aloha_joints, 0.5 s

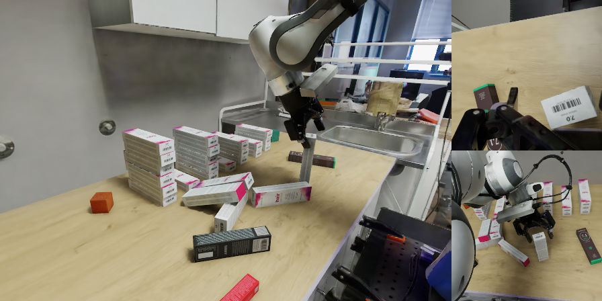R joints 9 -3 -11 -134 -24 104 15, 381 -106 153, -40 -35 -84, 3 92 -40, 88. Camera 135 569 365, 62 -70 -35, -75 -66 2
[0.153, -0.050, -0.191, -2.331, -0.412, 1.823, 0.266, 0.99]

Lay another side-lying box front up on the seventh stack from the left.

[0.138, 0.451, -0.182, -1.872, -0.276, 1.406, -0.330, 1.00]
